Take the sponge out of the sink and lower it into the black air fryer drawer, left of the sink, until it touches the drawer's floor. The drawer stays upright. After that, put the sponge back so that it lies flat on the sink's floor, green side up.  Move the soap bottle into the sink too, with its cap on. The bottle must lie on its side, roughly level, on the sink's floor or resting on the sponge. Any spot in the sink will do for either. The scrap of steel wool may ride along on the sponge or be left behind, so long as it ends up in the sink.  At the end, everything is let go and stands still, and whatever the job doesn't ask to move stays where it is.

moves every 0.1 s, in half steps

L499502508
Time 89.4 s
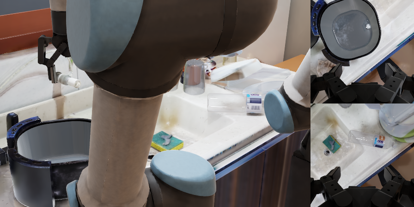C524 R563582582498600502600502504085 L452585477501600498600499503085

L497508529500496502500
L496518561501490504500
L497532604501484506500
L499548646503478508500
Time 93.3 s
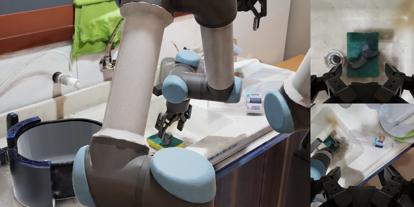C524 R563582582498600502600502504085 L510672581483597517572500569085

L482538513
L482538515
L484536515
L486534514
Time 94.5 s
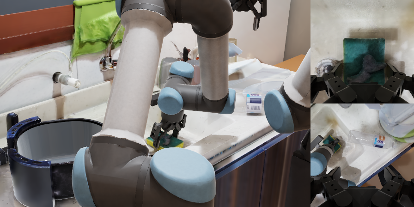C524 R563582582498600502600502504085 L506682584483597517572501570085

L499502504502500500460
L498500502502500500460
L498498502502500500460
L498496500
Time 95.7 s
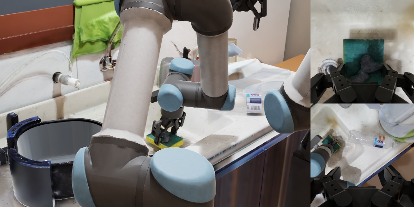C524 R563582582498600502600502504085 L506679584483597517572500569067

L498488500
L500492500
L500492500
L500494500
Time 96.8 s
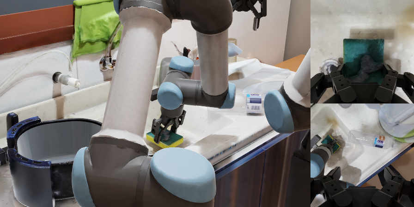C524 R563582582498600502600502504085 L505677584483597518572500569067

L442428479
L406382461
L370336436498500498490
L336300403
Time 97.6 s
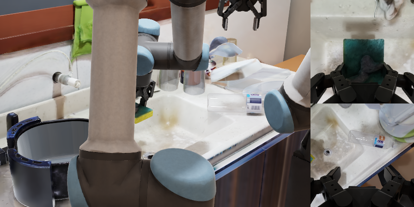C524 R563582582498600502600502504085 L477642568484597517572500570067

L360332336
L399378375
L388364336
L384356298
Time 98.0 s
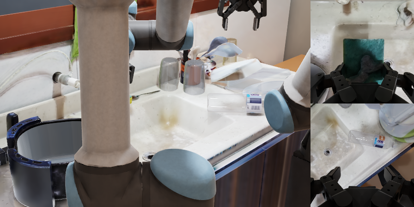C524 R563582582498600502600502504085 L462624550484597517572500570067

L407386329
L408382298
L418390280
L438418322
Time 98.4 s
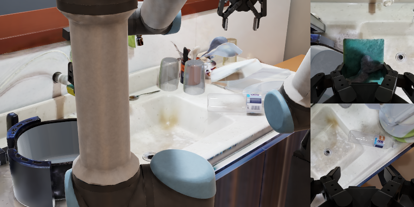C524 R563582582498600502600502504085 L450609526484597517572500570067

L446424308
L457436310500502502490
L465444313
L474454330
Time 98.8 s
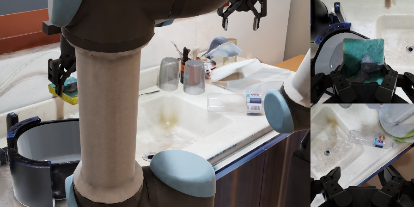C524 R563582582498600502600502504085 L444601504483597517572500569067

L485468369
L492482412
L496492450
L500496474
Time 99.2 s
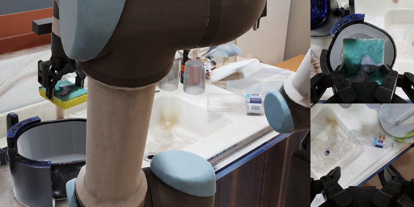C524 R563582582498600502600502504085 L443598491483597517572500569067

L500500488
L501500496
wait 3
L499508504
L494530513
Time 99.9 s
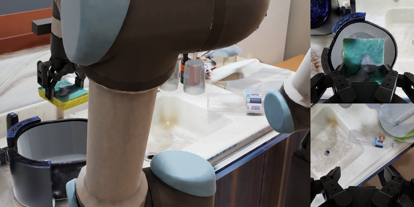C524 R563582582498600502600502504085 L443598490483597517572500569067

L488562526
L480598538
L477634544
L475664543
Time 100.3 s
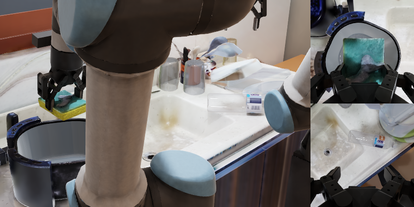C524 R563582582498600502600502504085 L441608494483597517573500569067

L475686534
L479696520
L485696505
L490684489
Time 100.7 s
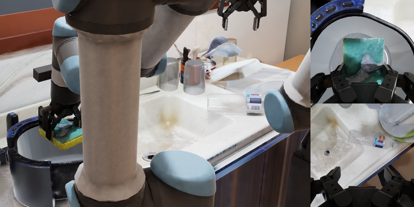C524 R563582582498600502600502504085 L438631497483597517573500569067

L496662478
L500632474
L502598475
L501562484
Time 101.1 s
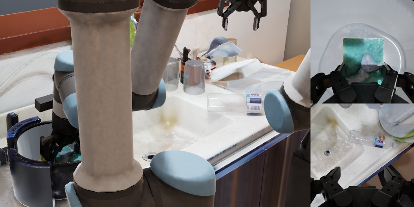C524 R563582582498600502600502504085 L438647495483597517573500569067

L502536489
L501518494
L500510498
L500504500
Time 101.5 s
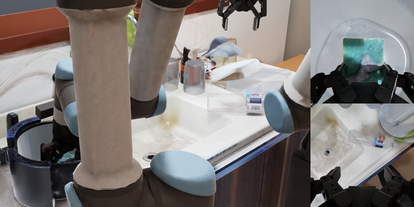C524 R563582582498600502600502504085 L438651494483597517573500569067

hold
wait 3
L500504500
L500506500
L500508500
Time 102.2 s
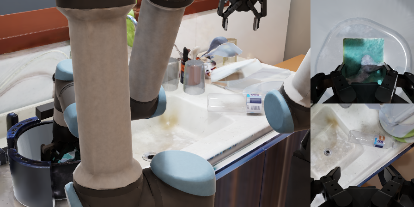C524 R563582582498600502600502504085 L438651494483597517573500569067

L500510500
L500510500
L500510500
L500508500
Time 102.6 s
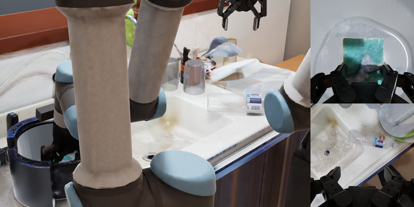C524 R563582582498600502600502504085 L438652494483597517573500569067

L500508500
L500506500
L500508500
L500508500
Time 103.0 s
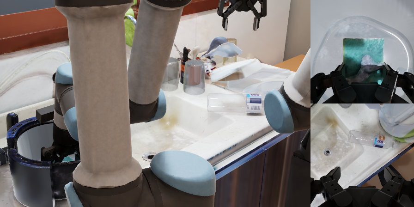C524 R563582582498600502600502504085 L438653494483597517573500569067

L500508498
L500508498
L500508498
L500508498
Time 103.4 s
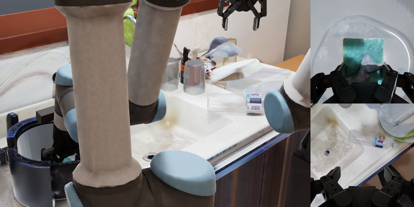C524 R563582582498600502600502504085 L438654494483597517573500569067

L500508498
L500506498
L502504498
L502504498
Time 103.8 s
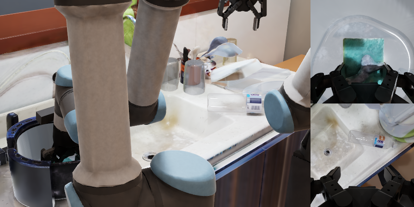C524 R563582582498600502600502504085 L438654494483597518572500569067

L501504496
L501504496
L501504496
L501504496
L501504496
L501504496
L503504495
L503504495
L503504495
L504498497
L505480505
L511452516
L516416526
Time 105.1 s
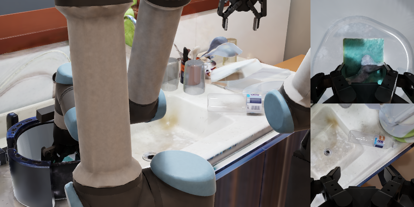C524 R563582582498600502600502504085 L439652495483597517573500569067

L524378533
L531346529
L540322520
L546310507
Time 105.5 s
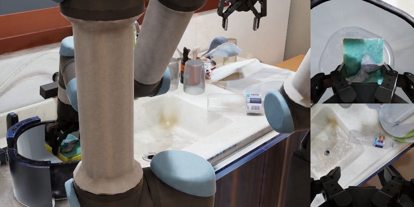C524 R563582582498600502600502504085 L442636498483597517573501569067

L549310490
L549322478
L544346469
L534382470
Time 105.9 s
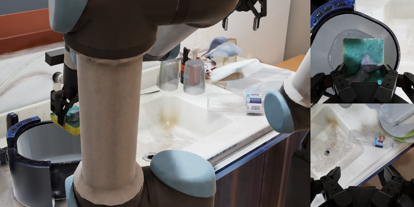C524 R563582582498600502600502504085 L447616497483597517573501569067

L523420478
L514452486
L507472493
L504484497
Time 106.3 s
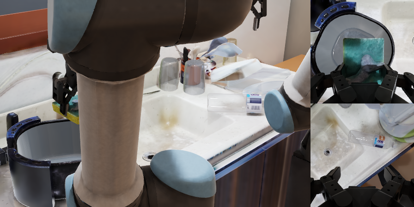C524 R563582582498600502600502504085 L450609494483597517573501569067

L502490500
L502492500
L500494500
hold
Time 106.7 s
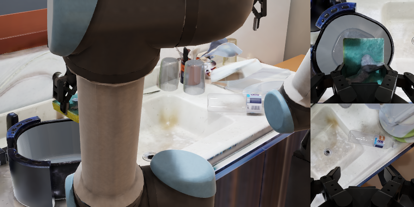C524 R563582582498600502600502504085 L450608494483597517573500569067

hold
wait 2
L502502510
L505506534
L514512571
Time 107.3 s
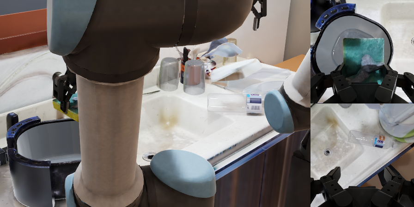C524 R563582582498600502600502504085 L450608495483597517572500569067

L525522615
L541536662
L560556705
L584580740
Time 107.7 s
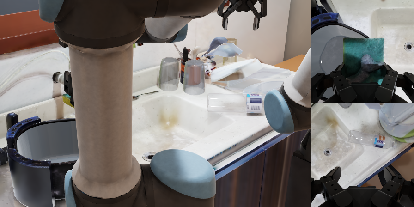C524 R563582582498600502600502504085 L454611513483597517572500569067

L574570693
L597594707500500498490
L621620717
L601602674
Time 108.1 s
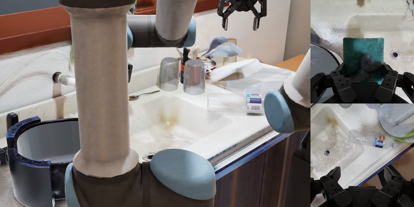C524 R563582582498600502600502504085 L465621538484597517572500569067

L628632690
L653660692
L628634649
L650662652
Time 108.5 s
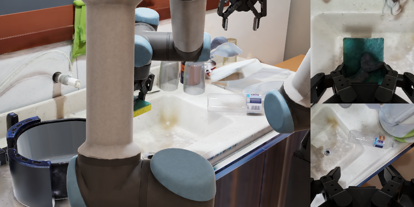C524 R563582582498600502600502504085 L480637560484597517572500569067

L667680641
L635648608
L648666601
L648670585
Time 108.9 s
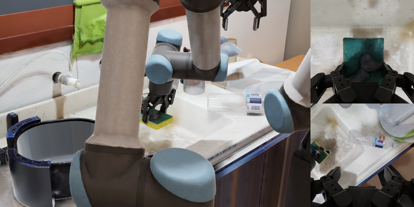C524 R563582582498600502600502504085 L498656575484597517572500569067

L646674575500502502490
L633662559
L604630540
L569588523
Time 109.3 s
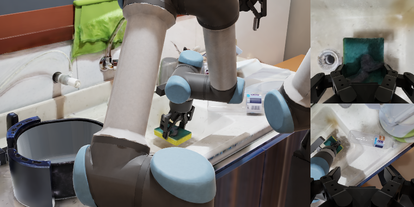C524 R563582582498600502600502504085 L514674583483597518573500568067

L540554512
L521530505
L510518500
L504512499
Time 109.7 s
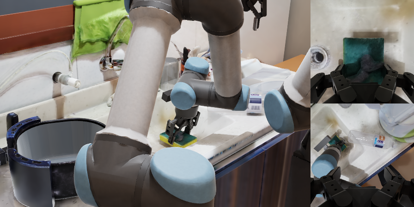C524 R563582582498600502600502504085 L518678584483597518573500568067

L502508498
L500504498
hold
hold
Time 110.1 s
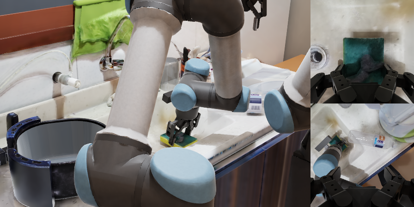C524 R563582582498600502600502504085 L518679584483597518573500568067

hold
L498502500
L498506500
L498510500
L498512500
L498512500
L498510500
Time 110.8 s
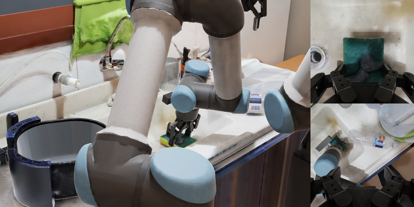C524 R563582582498600502600502504085 L518681584483597517573500568067

L498508500500500500518
L498506500500500500518
L498504500500500500518
L498502500500500500518
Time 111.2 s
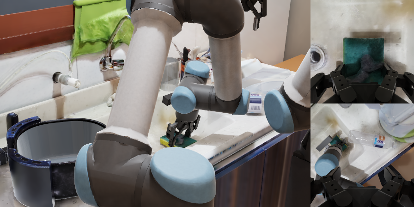C524 R563582582498600502600502504085 L518682584483597517573500568074

L500490498500500500518
L503476495500500500505
L505464493
L507454493
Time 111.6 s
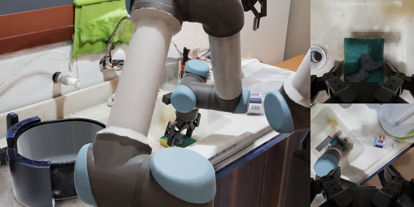C524 R563582582498600502600502504085 L518680584483597517573500568085

L509450492
L507460495
L505470495
L506480497
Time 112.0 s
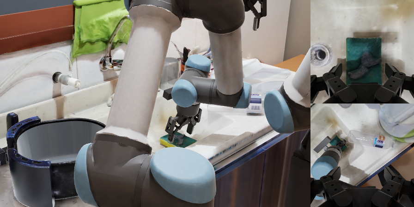C524 R563582582498600502600502504085 L518676583483597517573501568085

L504488497
L504490499
L502492500
L502494500
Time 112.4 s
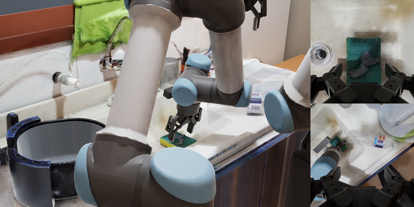C524 R563582582498600502600502504085 L519675583483597517573500568085

L502496500
hold
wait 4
L491492495
L467464485498498498500
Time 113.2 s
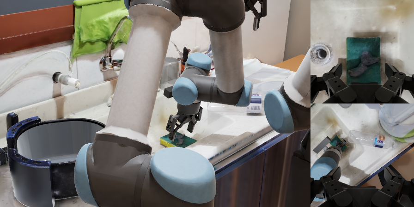C524 R563582582498600502600502504085 L519674583483597517573500568085

L433422464493498497500
L390376435491496495500
L352332399487496492500
L374360409489496494500
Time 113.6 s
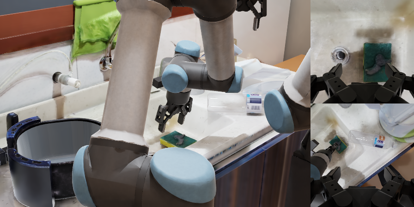C524 R563582582498600502600502504085 L508661576485598514572501569085

L354338376489496492500
L340326338488494490500
L370360361490496491500
L360348322488494490500
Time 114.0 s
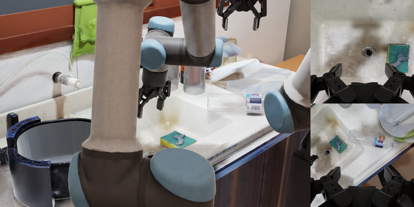C524 R563582582498600502600502504085 L490642561488599509571502571085

L399392363490496491500
L390380321490494489500
L388376285490494487500
L412402320492496489500
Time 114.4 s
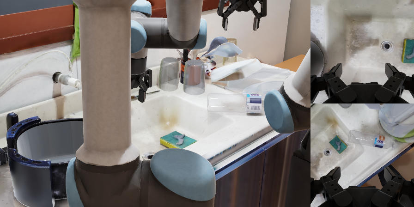C524 R563582582498600502600502504085 L477627540492600505569502572085

L414404295492496487500
L427414287492494487500
L438424283494494487500
L451438299494494489500
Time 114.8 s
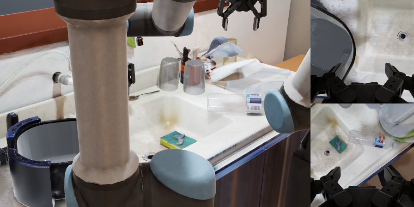C524 R563582582498600502600502504085 L467616515497600501568501574085

L468456341496496490500
L481474394497498494500
L490486437
L495494466
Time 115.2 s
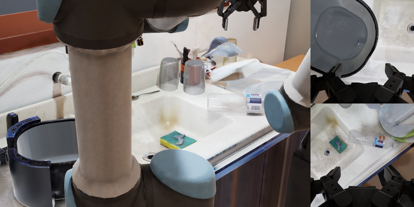C524 R563582582498600502600502504085 L464612500499600500567500574085

L497498484
L499500492
hold
hold
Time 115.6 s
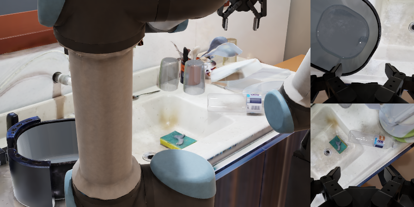C524 R563582582498600502600502504085 L464611499500600500567500574085

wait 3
R500502502
R501508506500494500500
R502518512500486500500
R503532518500476500500
R504548524500468498500
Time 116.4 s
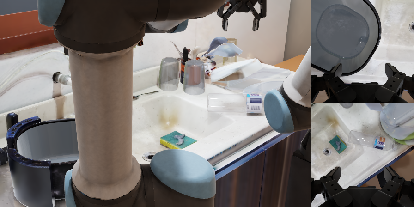C524 R563584583498600502600502509085 L464612499500600500567500574085

R505562530500458498500
R506574536500450498500
R508584539500442498500
R513594540500436498500
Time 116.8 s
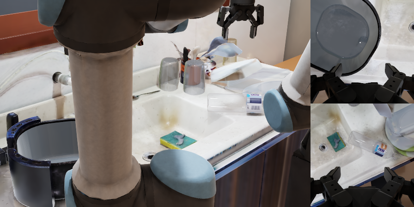C524 R564592587498600502596501528085 L464612499500600500567500574085

R515602540500430498500
R518608538500426498500
R522612535499422496500
R523614531499420496500
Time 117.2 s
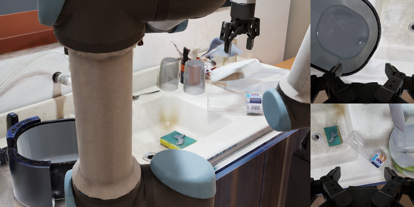C524 R566604592499600502583500556085 L464611499500600500567500574085

R527616526499420496500
R528614522498420498500
R527612516498420498500
R528606510498424498500
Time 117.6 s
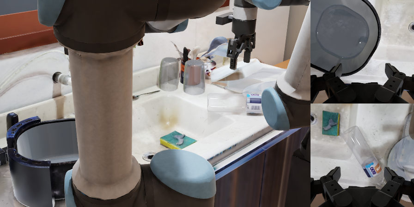C524 R569617595499600501560500580085 L464611499500600500567500574085

R527600506498426498500
R527592502498432498500
R524584498500438498500
R524574496500444498500
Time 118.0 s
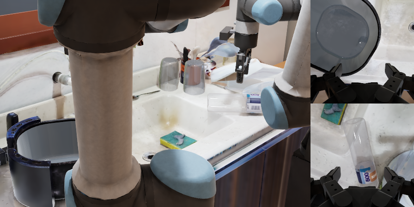C524 R571628596500600500534500594085 L464611499500600500567500574085

R519562495500452500500
R517550493498462500500
R513536494498472500500
R507524495498484500500
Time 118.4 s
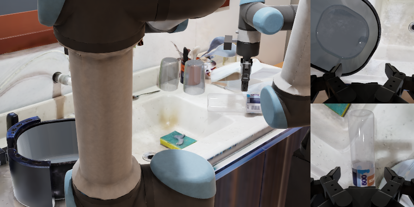C524 R574634595500600500518500598085 L464611499500600500567500574085

R506516497498490500500
R502510498
R502506498
R502504498
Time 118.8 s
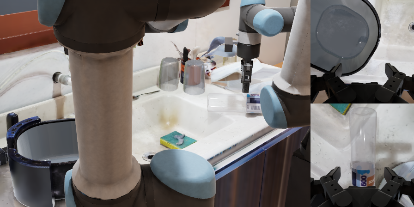C524 R574636595500600500515500599085 L464611499500600500567500574085

hold
hold
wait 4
R498512502
R499522504
